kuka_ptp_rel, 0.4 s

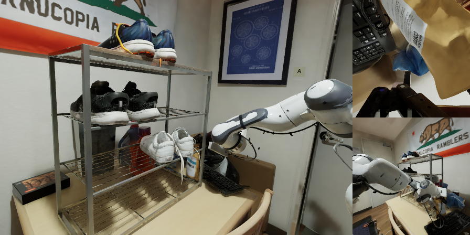R joints 109 -52 -133 -101 -9 183 -5, 731 -391 200, 80 -6 -60, 39 81 44, 72. Camera 191 497 541, 62 -77 -16, -77 -63 6

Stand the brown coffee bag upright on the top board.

PTP_REL {A1 -0.01, A2 -0.79, A3 0.05, A4 0.29, A5 -0.26, A6 0.15, A7 -0.36}
GRIP(71.5)
